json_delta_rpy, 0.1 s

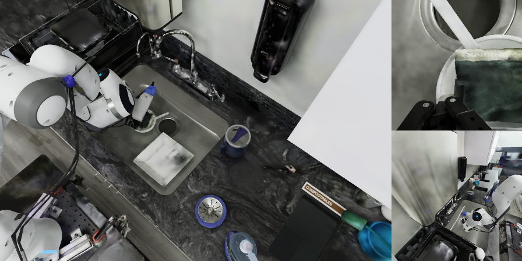R 572 123 43, 21 -19 -96, -94 -32 -14, 64. Camera 266 -452 1102, 35 31 -88, 66 -75 0

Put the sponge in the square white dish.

{"arm": {"position": {"x": 0.0, "y": -0.5, "z": 8.7}, "rotation": {"roll": 0.0, "pitch": 0.2, "yaw": 0.1}, "grip": 0.28}}
